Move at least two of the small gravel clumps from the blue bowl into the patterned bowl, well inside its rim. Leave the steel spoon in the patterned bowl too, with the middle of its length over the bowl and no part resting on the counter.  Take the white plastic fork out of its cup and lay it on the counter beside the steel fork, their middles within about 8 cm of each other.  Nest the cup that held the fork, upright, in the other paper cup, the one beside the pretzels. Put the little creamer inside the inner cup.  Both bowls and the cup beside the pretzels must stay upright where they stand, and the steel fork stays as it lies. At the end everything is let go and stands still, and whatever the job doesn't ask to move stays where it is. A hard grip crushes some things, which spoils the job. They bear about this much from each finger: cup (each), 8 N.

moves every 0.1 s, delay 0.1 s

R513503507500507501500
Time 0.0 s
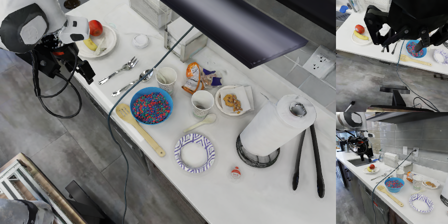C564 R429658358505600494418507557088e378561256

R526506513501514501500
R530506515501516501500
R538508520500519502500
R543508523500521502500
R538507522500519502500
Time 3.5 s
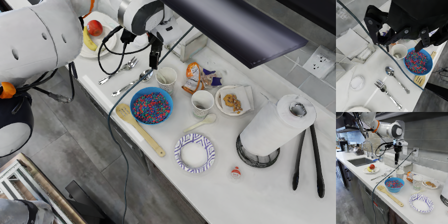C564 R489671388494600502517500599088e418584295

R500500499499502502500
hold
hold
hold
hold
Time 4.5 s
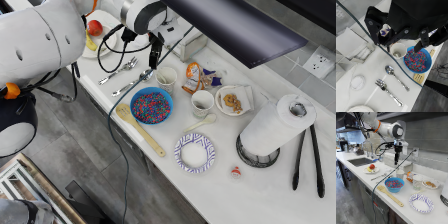C564 R488672388488599502520501598080e420586296

R499534504504501519460
R501529505504500515460
R500523507504499511466
R497517507504498507476
R495512507503497504486
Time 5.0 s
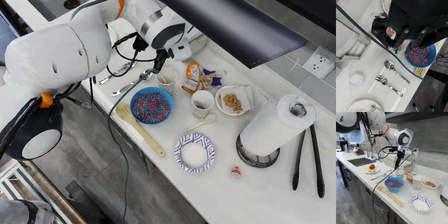C564 R487684388468595506525502597026e428593298

R495509505502497503500
R496507504502497502500
R497508503502497501500
R497508502502498501500
R497509502502498500500
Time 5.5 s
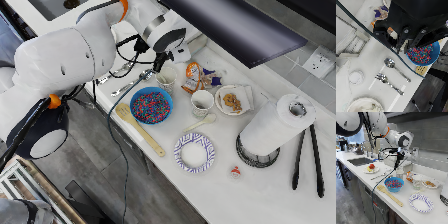C564 R486686389466594506524502597021e429595299

R497508502502498500500
R498506502502498500500
R499505502502498499500
R499503502502498499500
R500503502503498499500
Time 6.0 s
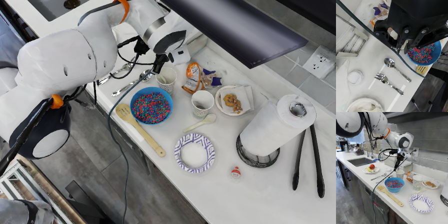C564 R485688389465593506524503597021e429596299

R500503502503498499500
R500503501502498499500
R499503499
R499501498
R499500498
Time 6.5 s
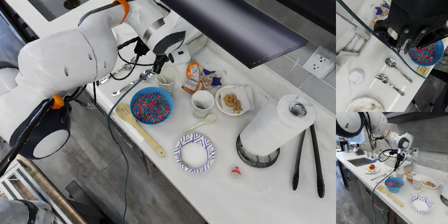C564 R485689390466594507523501597021e429596299

R499499498
R499498498
R499498498
R499498498
R499497498
R499498498
R500498499
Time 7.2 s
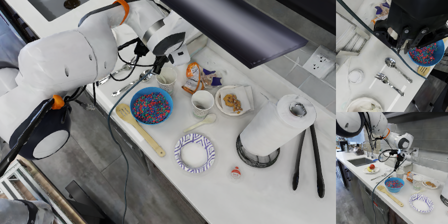C564 R485689390466594507522500598021e429596299

hold
hold
hold
hold
R501501500500500500478
R501501500500500500478
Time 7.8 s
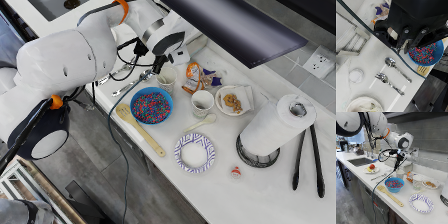C564 R485689390466594507522500598020e429595299

R501501500500500500481
R501501500500500500490
R500500500500500500490
R500500500500500500490
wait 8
R497486500500500499490
R493471500499500497490
R486458499498499493490
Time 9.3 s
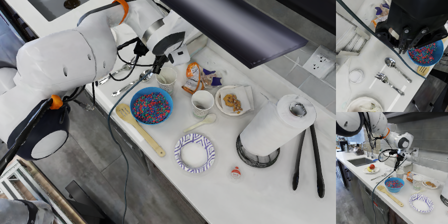C564 R485688390466594508522500598010e428594298

R480451497497497489490
R472451494495496483490
R468454493494495479490
R465463491494494476490
R464471488495493475490
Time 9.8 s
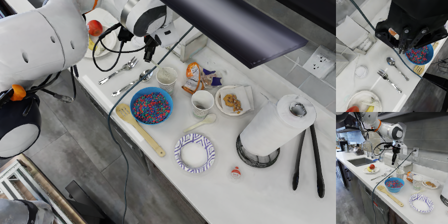C564 R479672391481598504515499599010e419584295

R462487485497491475490
R461500482499489477490
R460511480500487478490
R459516479501486478490
R458518480501485478490
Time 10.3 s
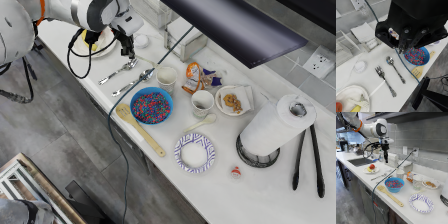C564 R464669390513599501496499600010e402571286

R457517481502485479490
R459520484503484480490
R462523487504484481490
R469529491506483484490
R475534495507483486490
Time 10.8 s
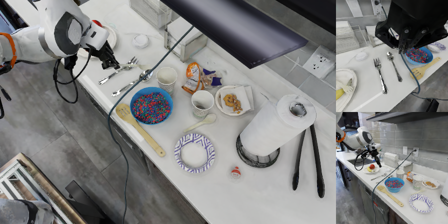C564 R450679386535593508475501597010e394567279

R484526498506487490490
R487527500506487490490
R488528504507486490490
R491523507507489491490
R489530508507488492490
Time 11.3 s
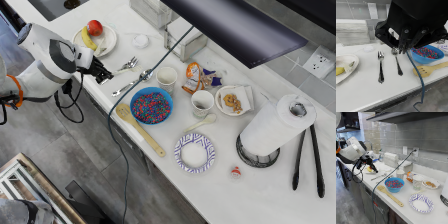C564 R442691384546586523455501589010e393566279

R489534511507487491490
R492528512506489492490
R493531513505492494490
R496528515504495496490
R498525517505496496490
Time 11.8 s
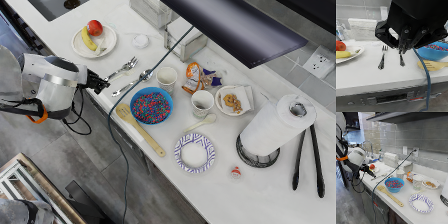C564 R436703382549580534441502581010e396569284

R502517519504498497490
R506515520504499497490
R508512521504501497490
R508511521504501497490
R508510520503501497490
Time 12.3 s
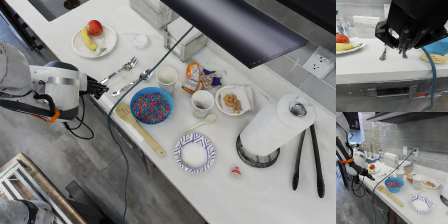C564 R434711382548579537438501578010e397572290

R507509520503501498490
R508508520503502498490
R508507520503502498490
R507507520503501497490
R507505519503501497490
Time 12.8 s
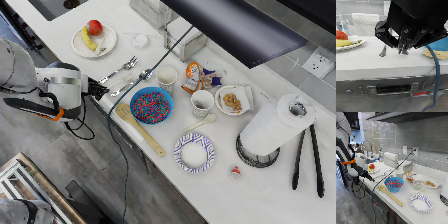C564 R434715383548579537438501578010e398574293

R507502519504501497490
R507500518504501497490
R508498518504501497490
R508497518503502498490
R508497518503502498490
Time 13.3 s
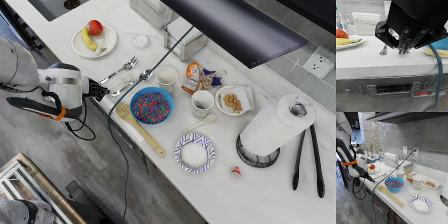C564 R434716383549579537438502578010e399575294

R506499516503501498490
R504501510
R502502504
hold
hold
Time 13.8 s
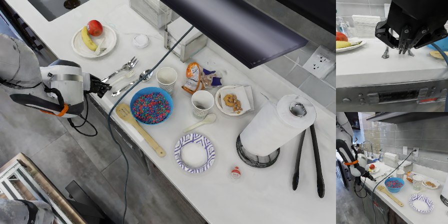C564 R435716388551577539439500579010e399576296

R501498498
R501498498
R501498498
R501498498
R500498498
R500498498
R500498498
R499498498
R499498499
R499498499
R499498499
R499498498
R499499498
R499500498
R499500498
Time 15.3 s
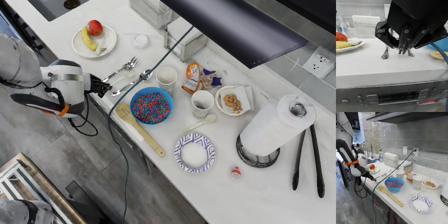C564 R436716388551577539438501579010e399576296

R494484495497498502538
R489468493495495503538
R495455495492491505537
R504448497490488506527
R515456500489487506518
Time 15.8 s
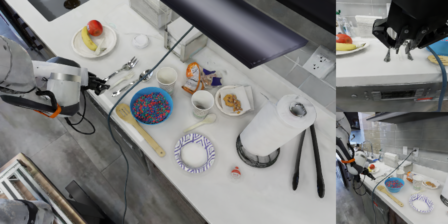C564 R433709388546580538435502576034e398573291

R523466501490488505509
R526476504489488505500
R525484505490488505500
R525485509489487505500
R522486509491487505500
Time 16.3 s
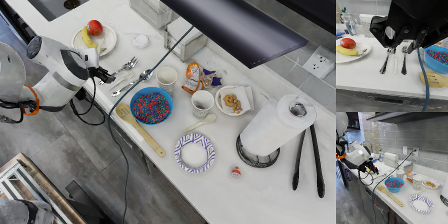C564 R441696389536587533426505567047e397569283

R528482513489486506500
R524484511490488505500
R531478516488486506500
R537473520485483508500
R542474520485482509500
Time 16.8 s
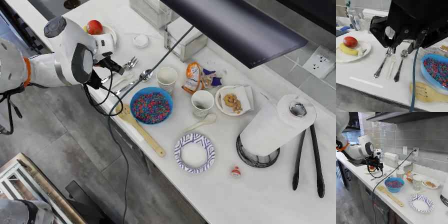C564 R452687391525593525416508553047e400569281

R545477521486482511500
R539488520489485511500
R539499514491487510500
R540507509492488510500
R543510504492489510500
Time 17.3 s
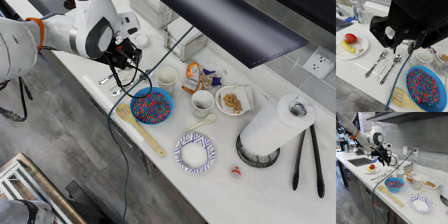C564 R466678392517597515408510538047e406571283

R533510505495492509500
R534509504495492509500
R535509502495491509500
R538508500495491510500
R534507502496493509500
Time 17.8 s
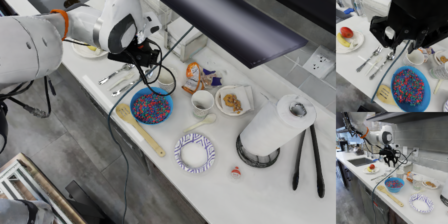C564 R480678389511599507405508529047e414576286

R532508503497493509500
R527509504497494508500
R524509504498494508500
R521509504498495507500
R518509504499495507500
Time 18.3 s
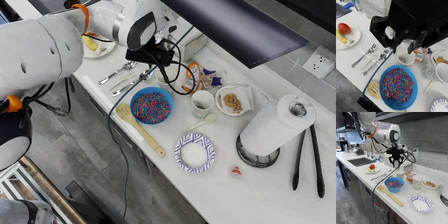C564 R491678386506600502403506523047e420581289

R515509504499496506500
R513509505499496506500
R513508504499496506500
R513508504499496505500
R513509503499497505500
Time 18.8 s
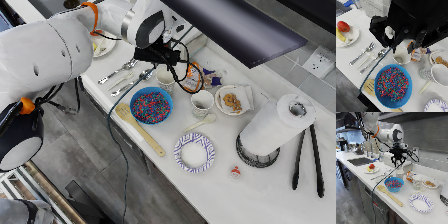C564 R495678385504600500402504520047e423584290

R511509503500497505500
R508510504500498505500
R505510504500498504500
R504509505500498504500
R503509504500498504500
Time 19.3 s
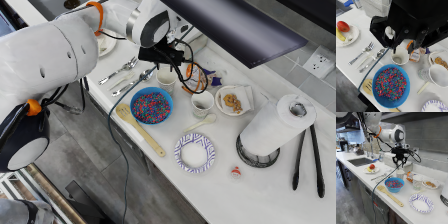C564 R498678385503600499402503519047e425586291

R503509504500498504500
R502508505501498504500
R502506505501499503500
R500502504
R499499502
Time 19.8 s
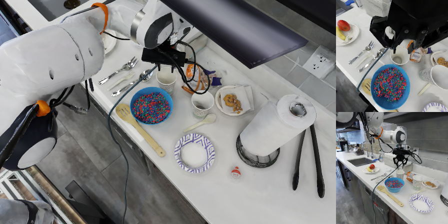C564 R499681385501600499401501517047e427588292

R498497501
R497497500
R497498499
R498499498
R499500498
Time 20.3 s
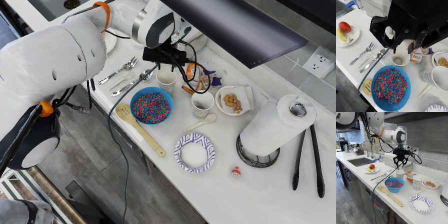C564 R499681387500600500401500517047e428589293

R499500497
R499500497
R498500498
R498500498
R498500498
R498500498
R499500498
R499499498
R499498498
R500498499
hold
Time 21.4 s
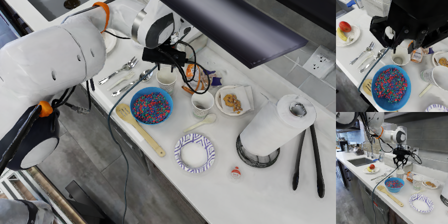C564 R498681386499600499401499517047e427588292

hold
hold
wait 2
R502514501
R503528501
R503538501
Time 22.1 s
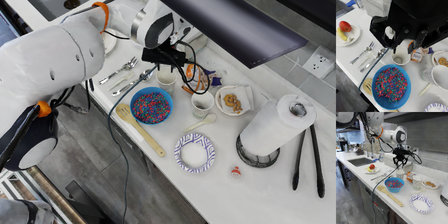C564 R498681385499600499401499517047e427588292

R505542502
R506535503
R507530504
R507524504
R507519504
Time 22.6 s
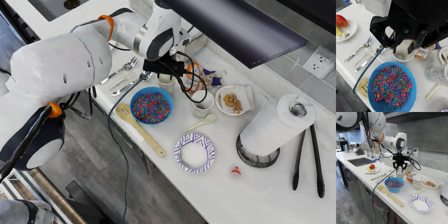C564 R497693385498600500401498517047e429590293

R506517504
R506516504
R506516504
R507516504
R507516504
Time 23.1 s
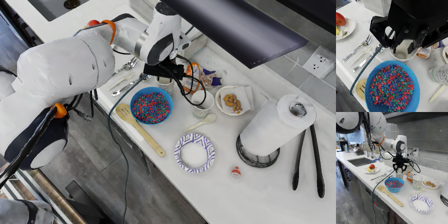C564 R497697385498600500402498517047e430592293

R507516504
R507514503
R506513503
R506512503
R505512503
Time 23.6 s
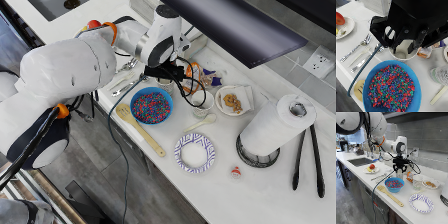C564 R498699385498600501402498517047e430592294

R505512503
R505511503
R503510503
R502509502
R502509502
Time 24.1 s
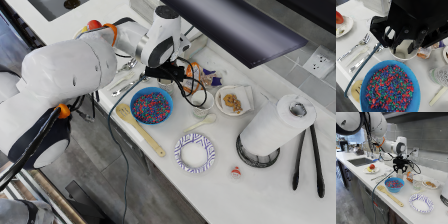C564 R499699385499600501401499517047e430592294

R501509502
R501492501
R500475501
R500459500
R499443499
R500434496
R501432495
R510439488500505501500
R520446481500508502500
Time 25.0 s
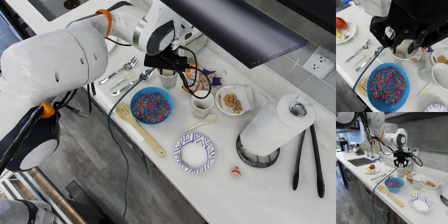C564 R501683384502600499402502518047e428588292

R528457476500511503500
R533465473501512503500
R528473479501510503500
R528481479501510503500
R529486480501510503500
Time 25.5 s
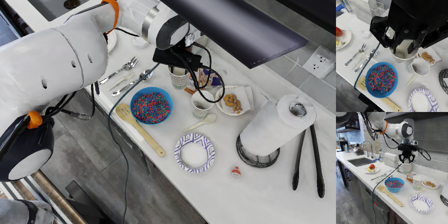C564 R512670374502600499404503529047e428586288

R526490483501509503500
R530494483501510503500
R530496484501509503500
R530497485502509503500
R521496492502507503500
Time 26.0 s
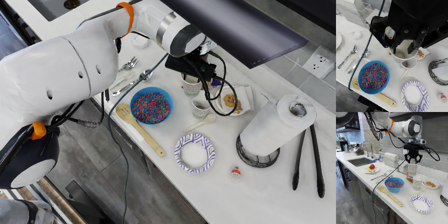C564 R523669364502600498408503540047e431588286

R518496494502506503500
R514495497502505503500
R513494497502505503500
R512495498502504503500
R511495498501504503500
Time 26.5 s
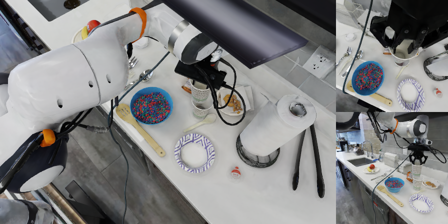C564 R530669359502600498411503545047e435591286

R509495499501503502500
R508495500502503502500
R507495500502503502500
R508495499502503503500
R506495501502502503500
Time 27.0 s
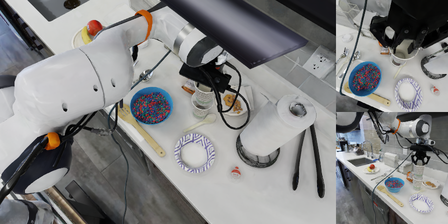C564 R534669357502600498412503548047e436592286

R504495503502502503500
R501495504502501502500
R499495505
R499495505
R499495505
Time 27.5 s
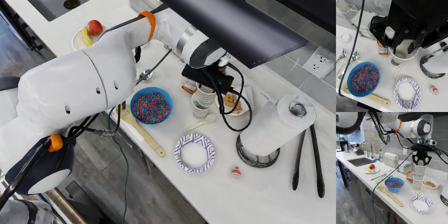C564 R535669356502600499413502549047e437593286

R499495504
R500497503
R500499502
hold
hold
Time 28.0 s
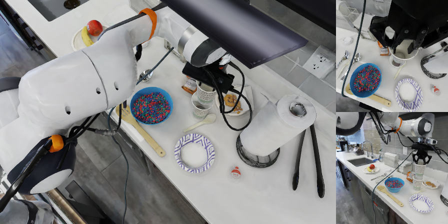C564 R535668357500600500413500550047e438594286

hold
hold
hold
hold
hold
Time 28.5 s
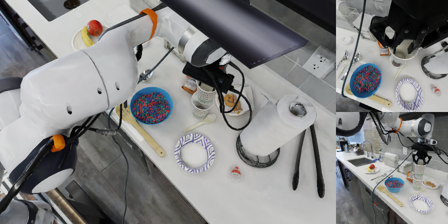C564 R535668358500600500413500550047e438595286

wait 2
R498512498498500503500
R496524498497500506500
R498538499497500505500
R501545502498500503500
R503541502
R504535503
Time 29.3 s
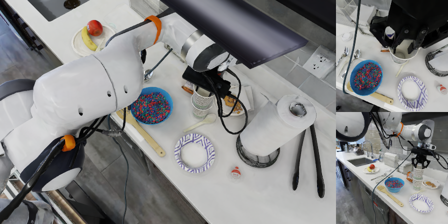C564 R533677357494600497413496550047e440598287

R505527502
R504522501
R503519500
R502517499
R501515499
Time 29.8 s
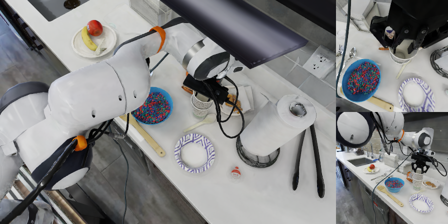C564 R533687357493600497413496550047e442602289

R501514498
R501514498
R501514498
R501513498
R501510499
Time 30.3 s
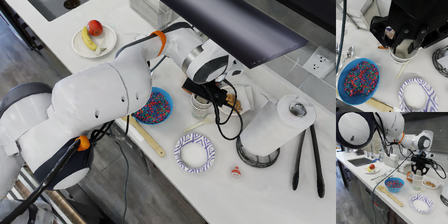C564 R533691357493600497413496550047e442603289

R502507499
R502505499
R502504499
R502504499
R502504499
